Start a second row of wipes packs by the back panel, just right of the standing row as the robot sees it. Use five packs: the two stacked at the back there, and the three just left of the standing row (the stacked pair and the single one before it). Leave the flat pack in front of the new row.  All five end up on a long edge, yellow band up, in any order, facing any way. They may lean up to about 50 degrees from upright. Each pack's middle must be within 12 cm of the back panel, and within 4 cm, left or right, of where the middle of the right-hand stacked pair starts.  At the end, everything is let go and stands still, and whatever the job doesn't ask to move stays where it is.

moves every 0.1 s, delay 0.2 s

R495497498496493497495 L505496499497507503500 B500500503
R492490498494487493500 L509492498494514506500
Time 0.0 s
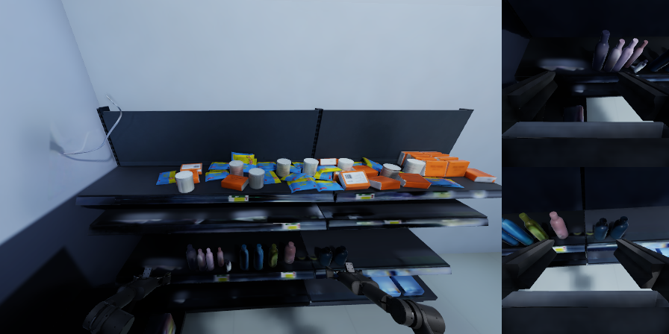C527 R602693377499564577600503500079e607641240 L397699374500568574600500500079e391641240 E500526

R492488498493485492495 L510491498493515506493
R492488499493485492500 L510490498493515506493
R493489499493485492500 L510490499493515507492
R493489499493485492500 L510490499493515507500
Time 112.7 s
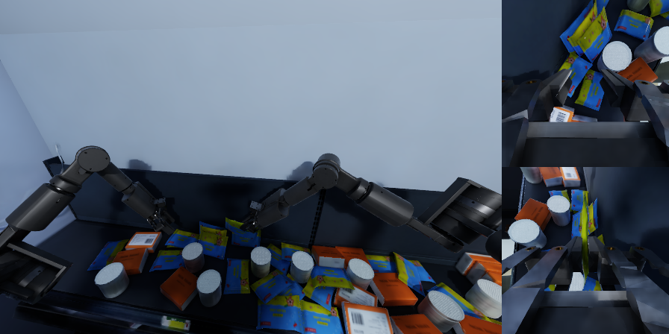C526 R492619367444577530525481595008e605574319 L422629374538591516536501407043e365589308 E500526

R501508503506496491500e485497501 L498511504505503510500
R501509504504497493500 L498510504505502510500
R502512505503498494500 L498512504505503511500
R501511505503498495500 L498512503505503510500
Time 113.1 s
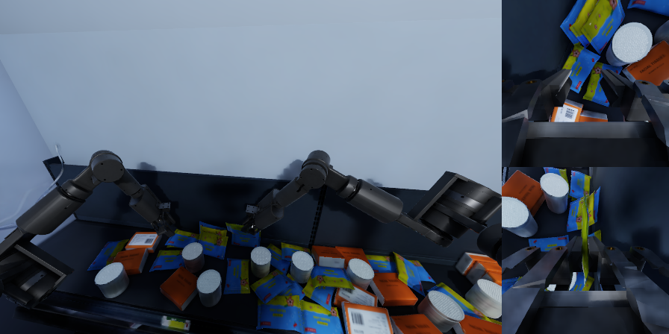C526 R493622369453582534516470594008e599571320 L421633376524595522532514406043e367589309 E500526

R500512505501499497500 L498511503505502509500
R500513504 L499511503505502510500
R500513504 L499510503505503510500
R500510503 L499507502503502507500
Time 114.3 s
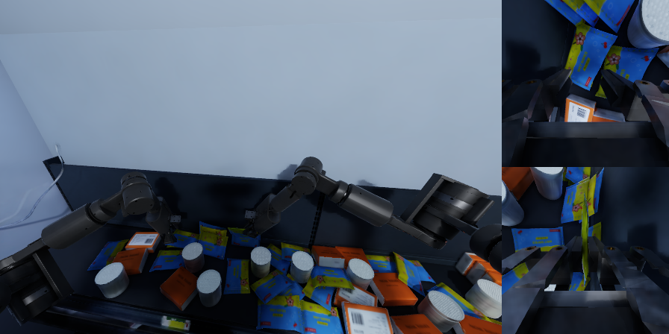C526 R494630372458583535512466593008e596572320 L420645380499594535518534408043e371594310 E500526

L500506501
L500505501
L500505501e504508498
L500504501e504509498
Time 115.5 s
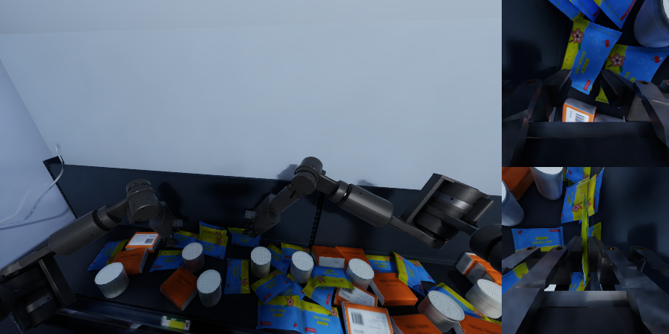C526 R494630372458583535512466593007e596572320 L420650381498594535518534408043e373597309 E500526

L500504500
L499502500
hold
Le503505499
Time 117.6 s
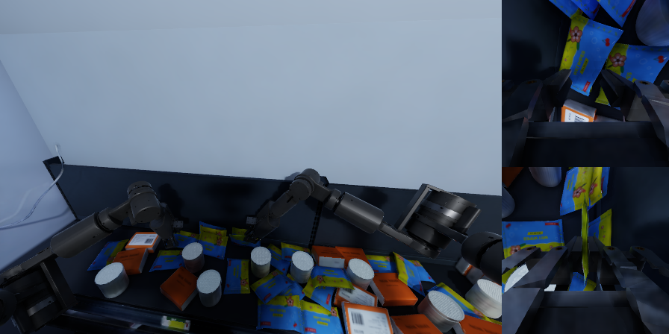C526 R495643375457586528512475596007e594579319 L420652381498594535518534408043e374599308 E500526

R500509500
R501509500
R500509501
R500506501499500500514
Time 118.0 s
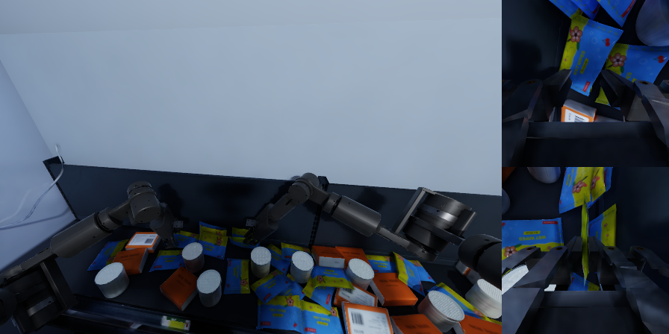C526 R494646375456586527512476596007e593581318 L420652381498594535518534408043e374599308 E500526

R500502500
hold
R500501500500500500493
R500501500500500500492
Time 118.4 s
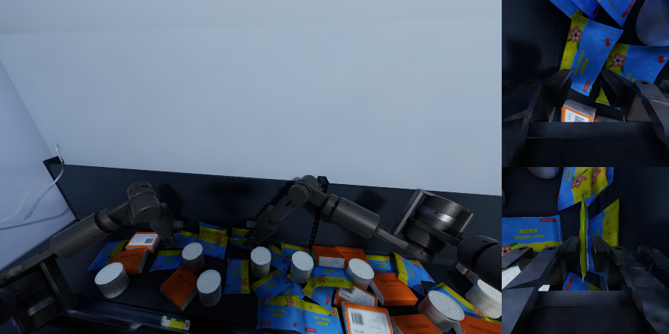C526 R494648376456586527512476596019e593582318 L420652381498594535518534408043e374599308 E500526

R500500500500500500494
hold
hold
hold
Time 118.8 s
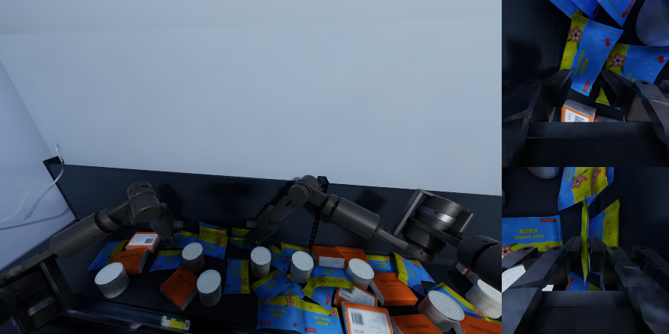C526 R494648376456586527512476596012e593582318 L420652381498594535518534408043e374599308 E500526

R500501500500500500511 L500503500
R500501500500500500511 L499505500
R501498503504500500509 L499506499
R501496506507500499500 L499506499
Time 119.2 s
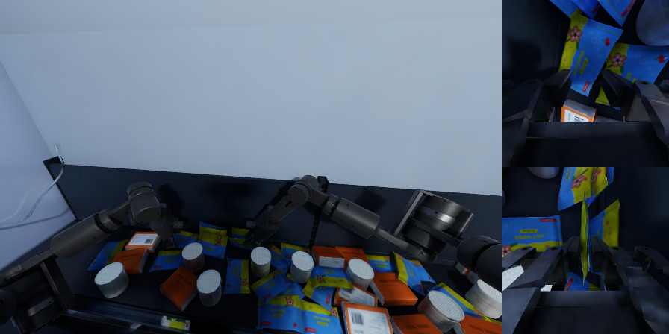C526 R494648376456586527512476596017e593582318 L420652381498594535518534408043e374600308 E500526

R502496508508500499500 L499506500
R502496508508499499500 L499505500
R502497508508500499500 L499505500
R501496508508500499500e502505499 L499506499
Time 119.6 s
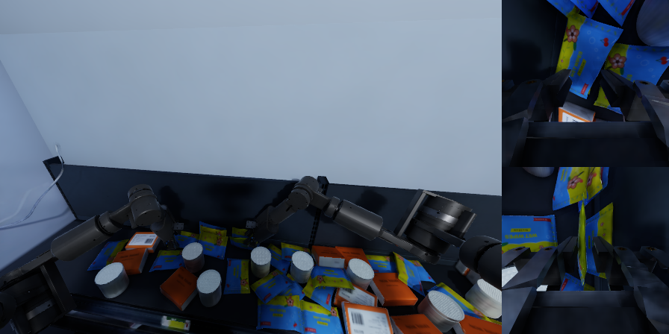C526 R494647378457583535512467594022e595582318 L420654381499594535518534408043e374601307 E500526

R501496508508500498500e501505499 L499506500
R501496508507500499500 L500506500
R501498505504499499500 L500503500
R501497500 L500502500
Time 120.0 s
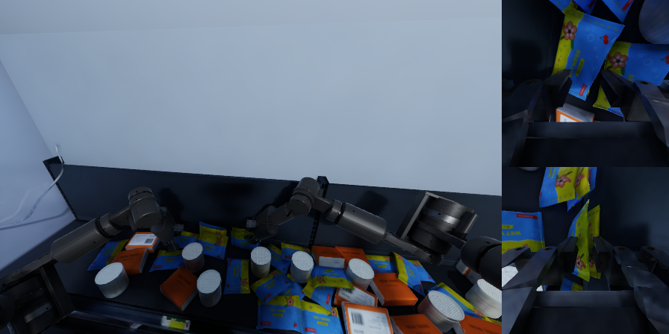C526 R495644382459579545511456589022e596583318 L420657381499594535518534408043e373602307 E500526

R500495498501500500500
R499494499
R500495499 L500501500
R500496498 L500502500
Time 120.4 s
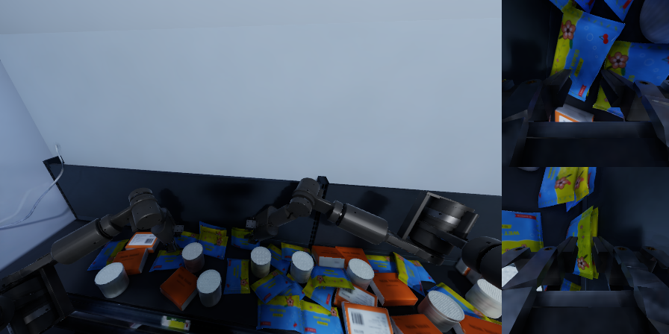C526 R495643382459578547511453588022e597582318 L420657381499594535518534408043e373602306 E500526

R500496499501500500500
R500497499
R500497499
R500497499 L500502500e503505498
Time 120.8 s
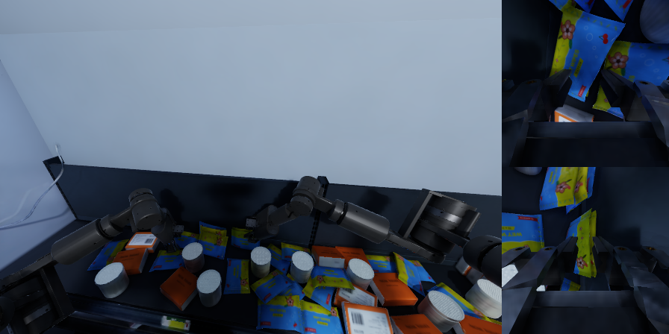C526 R495641381459578547511453587022e597581318 L420658381499594535518534408043e373602306 E500526

R500497499 Le503505498
R500497500501500500500
R500497499
R500497499
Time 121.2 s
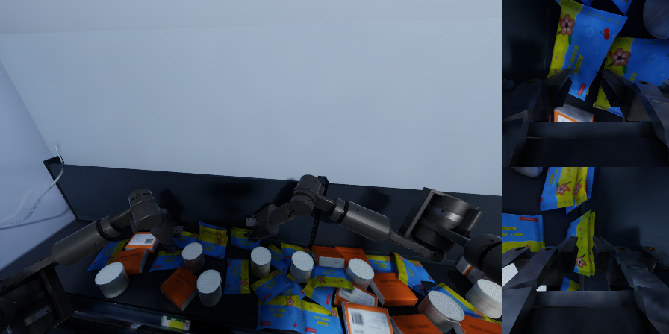C526 R495640381459578548510452587022e598581318 L419658381498594535518535408043e373603306 E500526

R500498500 L500501500
R500498499 L500502500
R499497499501500500500
R499497499
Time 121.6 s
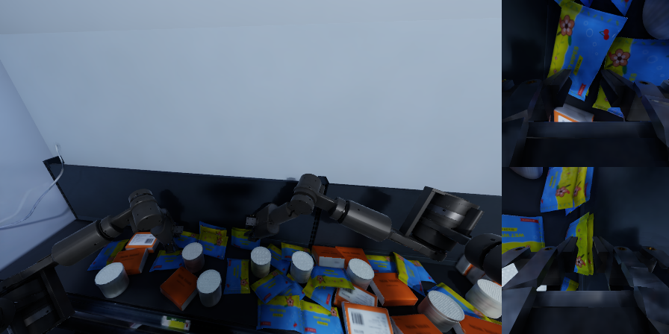C526 R495638380459577548510452587022e598580319 L419658381498594535518534408043e373603306 E500526

hold
hold
hold
hold
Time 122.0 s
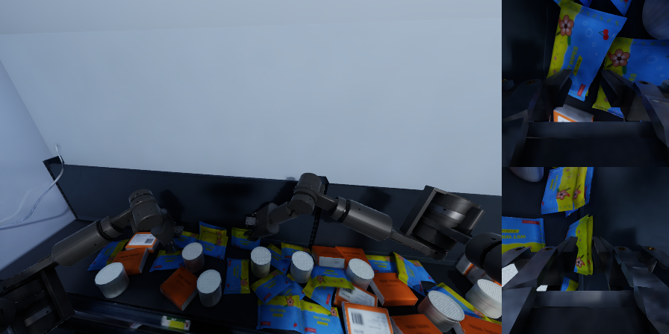C526 R494637380459577549510451587022e598580319 L419658381498594535518534408043e374603306 E500526

hold
L501501502
L501502504
L501501503
L501501502
L501501503
L501501503
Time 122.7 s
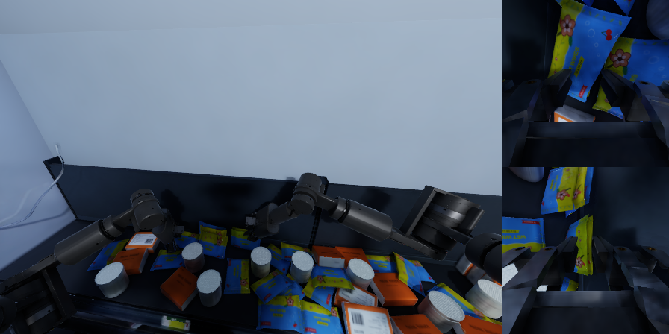C526 R494637380459577549510451587022e598580319 L419659382498594535518534408043e374603306 E500526

L501500504
L500501504
L500501503
L501501503
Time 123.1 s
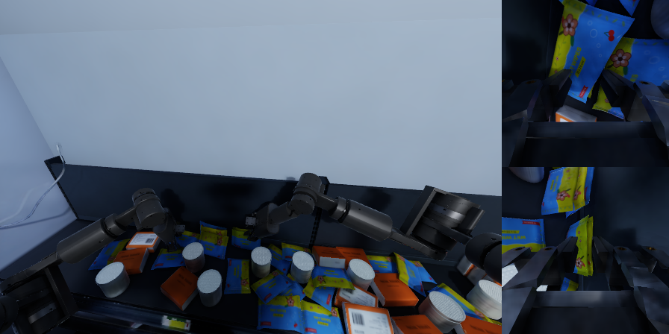C526 R494637380459577549510451587022e598580319 L419659383498594534518534408044e375603307 E500526

L502501503
L502500503
L502500503
L503500503
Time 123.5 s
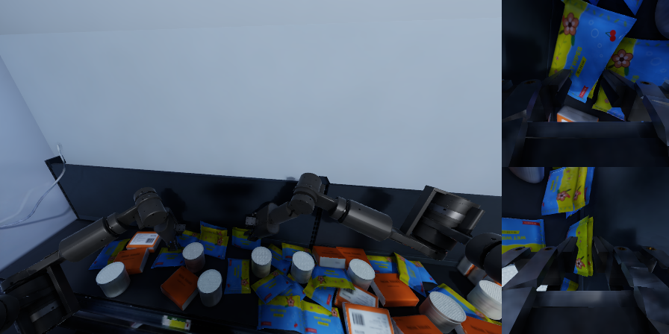C526 R494637380459577549510451587022e598580319 L420659384498594534517534408044e376602307 E500526

L503500503
L502500502
hold
hold
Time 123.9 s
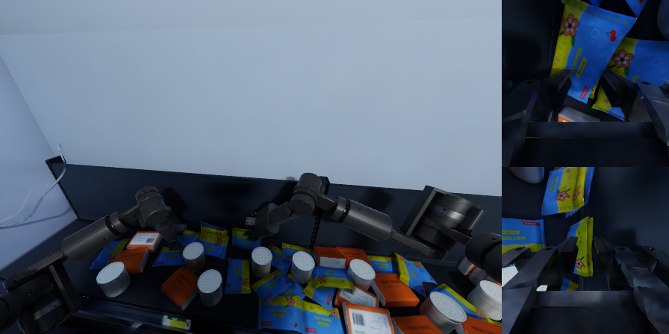C526 R494637380459577549510451587022e598580319 L421659385498594534517534408044e377602308 E500526

hold
L501500502
L502500502
L503500503
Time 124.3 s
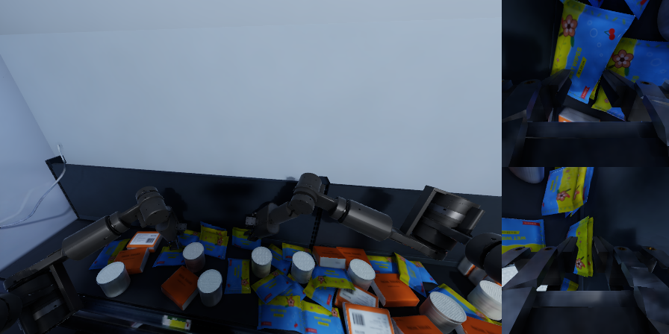C526 R494637380459577549510451587022e598580319 L421659385498594534517534408044e377602308 E500526

L503500503
L503500503
L502500503
L502500503
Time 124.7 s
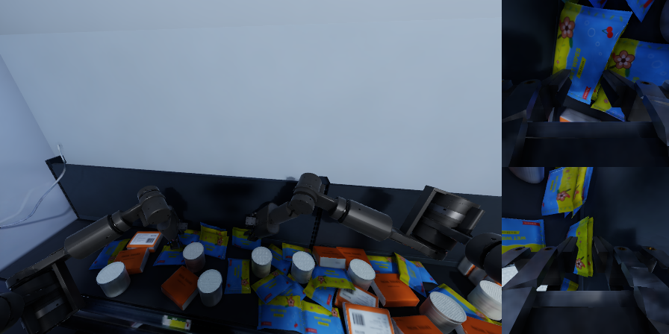C526 R494637380459577549510451587022e598580319 L421659386498594534517534408044e378601308 E500526

L503500503
L503500503
L503500503
L502497502504498494500
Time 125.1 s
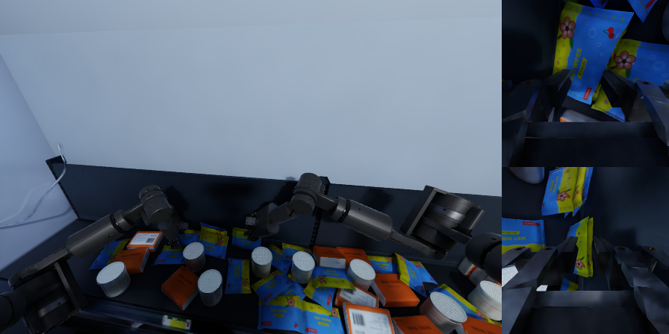C526 R494637380459577549510451587022e598580319 L421659386497594534517534407044e378602308 E500526

L501494501507495490500
L499496500508495487500
L500496500508497484500
L500497501508498484500
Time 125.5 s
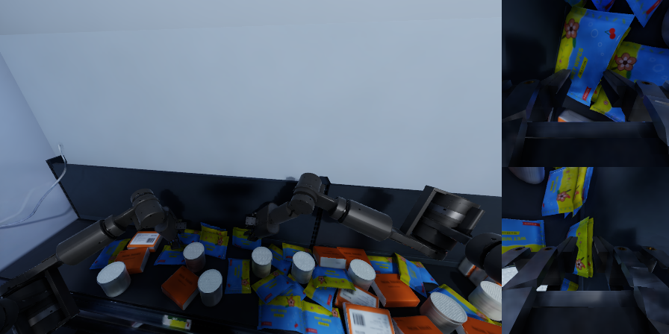C526 R494637380459577549510451587022e598580319 L422658387504592540523538410045e373605304 E500526

L500497501508499484500
L501497501509502484500
L501497501510504486500
L502497502509509491500
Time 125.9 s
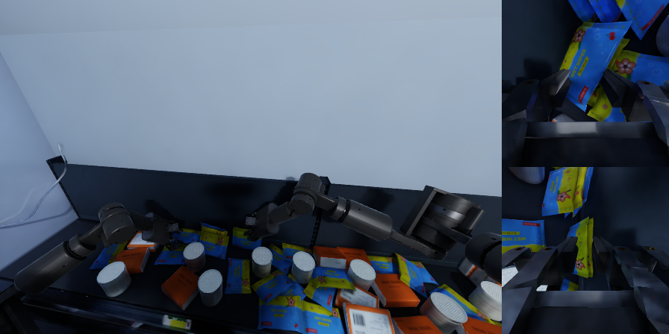C526 R494637380459577549510451587022e598580319 L422657387528581552534542416045e361614290 E500526

L503497502508513495500
L503496502508514497500
L503496502508515498500
L503497502508515499500
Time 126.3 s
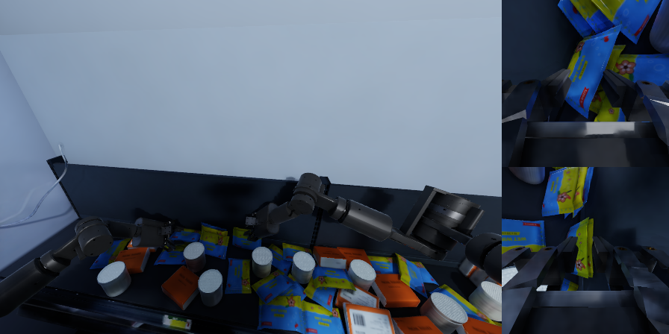C526 R494637380459577549510451587022e598580319 L423656388543572555524550417045e353616281 E500526

L503497501508515500500
L502496500508514500500
L502496499509513499500
L501496499511512499500
